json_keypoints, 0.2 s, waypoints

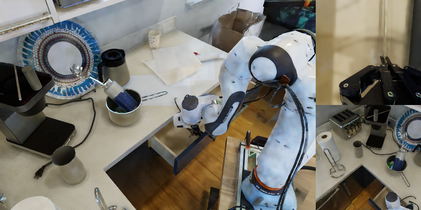R 334 -220 -129, -9 -29 -95, -90 44 -5, 6. Camera 295 501 824, 22 -65 -72, -95 -32 0
{"arm": {"points": [344.5, -184.8, -14.4, 345.4, -225.5, -128.0, 322.3, -214.3, -129.3]}}

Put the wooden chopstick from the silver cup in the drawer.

{"arm": {"points": [358.0, -184.3, -36.2, 357.5, -222.8, -150.3, 339.5, -213.7, -151.5]}}
